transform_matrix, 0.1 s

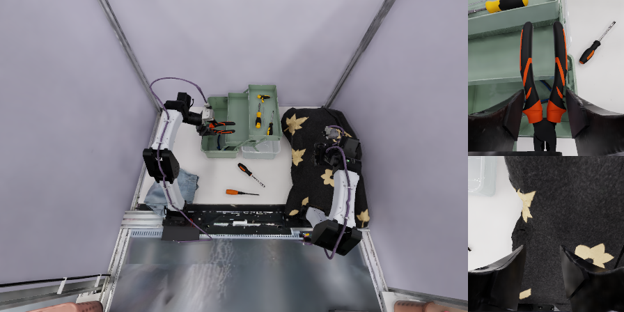R 252 -355 209, 70 6 -71, 8 -100 -1, 49. L 396 142 256, 7 -88 -47, -98 3 -21, 57. Camera -177 29 982, 49 2 -87, 1 -100 -2
right matrix: 0.709 0.083 0.700 0.252 0.054 -0.997 0.064 -0.355 0.703 -0.008 -0.711 0.209; gripper: 0.049
left matrix: -0.203 -0.977 0.070 0.396 -0.470 0.034 -0.882 0.142 0.859 -0.212 -0.466 0.256; gripper: 0.057

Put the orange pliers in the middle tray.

right matrix: 0.710 0.083 0.699 0.252 0.053 -0.997 0.064 -0.355 0.702 -0.008 -0.712 0.209; gripper: 0.050
left matrix: -0.103 -0.945 0.310 0.453 -0.642 -0.174 -0.746 0.138 0.759 -0.276 -0.589 0.265; gripper: 0.016
